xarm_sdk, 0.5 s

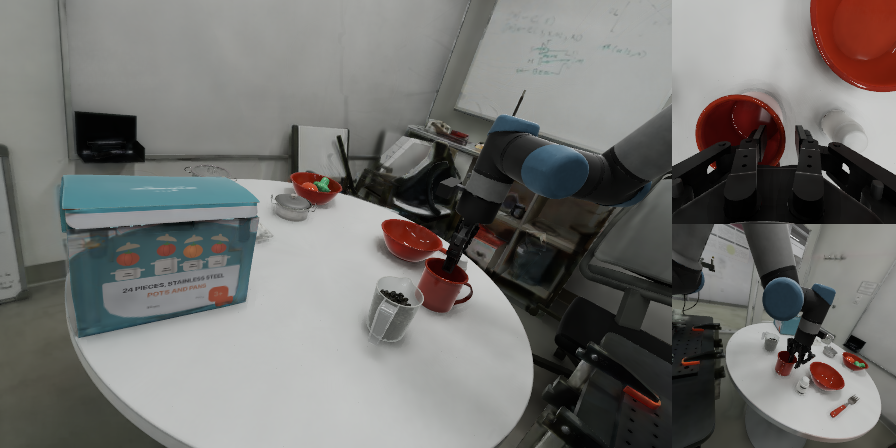R 477 -189 86, 0 1 -100, 20 -98 -1, 30. Camera 270 497 402, 56 -72 -42, -69 -68 25
arm.set_servo_cartesian([477.2, -189.2, 85.8, -179.3, -0.4, 11.6])
arm.set_gripper_position(298)

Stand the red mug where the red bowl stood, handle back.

arm.set_servo_cartesian([476.0, -187.4, 81.2, -178.9, 0.0, 11.6])
arm.set_gripper_position(0)
